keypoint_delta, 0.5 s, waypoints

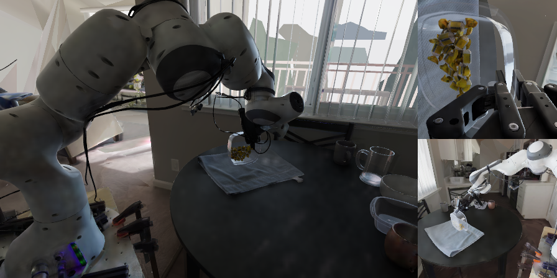R 163 364 927, -33 60 73, -23 -80 55, 16. Camera 570, 0 39 92, 100 -1 0

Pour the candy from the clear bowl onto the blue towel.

R494521514489453534499475511
